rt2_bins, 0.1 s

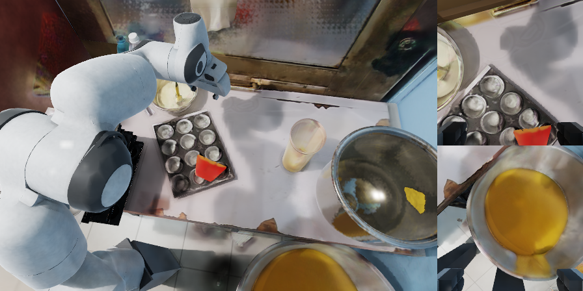R 330 -216 316, 0 -2 -100, 1 -100 2, 78. L 566 501 250, 4 -12 -99, 39 -91 12, 78. Camera 274 45 966, 26 33 -91, 79 -62 0

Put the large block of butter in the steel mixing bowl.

0 128 128 128 128 128 128 0 122 138 126 130 130 127 0
